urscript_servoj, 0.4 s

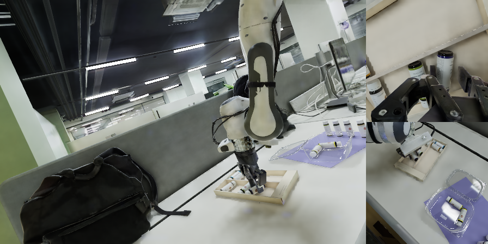R joints 5 38 4 -124 -24 168 -41, 557 106 24, 12 -4 -99, -94 31 -13, 34. Camera 75 582 391, 86 -51 -6, -49 -79 -38
servoj([0.0950, 0.6631, 0.0658, -2.1653, -0.4275, 2.9366, -0.7112])
rq_move(151)

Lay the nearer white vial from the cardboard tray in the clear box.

servoj([0.1068, 0.6772, 0.0525, -2.1607, -0.4453, 2.9579, -0.6935])
rq_move(150)
